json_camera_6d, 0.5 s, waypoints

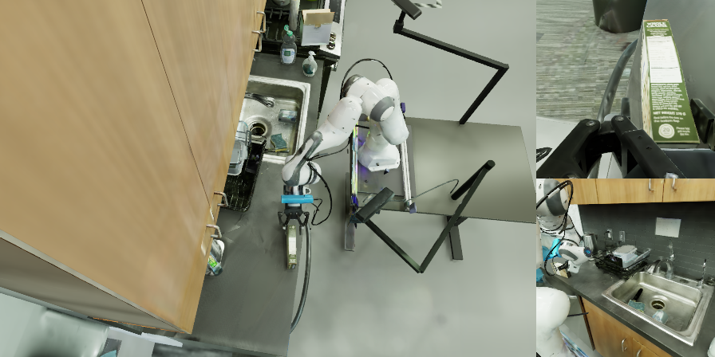R 112 243 1725, 1 100 5, -100 1 0, 58. Camera 1856, 1 -45 -89
{"arm": {"position": [0.112, 0.243, 1.725], "rotation": [-0.005, 0.046, -0.999, -1.000, 0.005, 0.005], "gripper": 0.058}}

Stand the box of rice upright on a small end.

{"arm": {"position": [0.107, 0.250, 1.727], "rotation": [0.002, 0.040, -0.999, -1.000, -0.001, -0.002], "gripper": 0.000}}
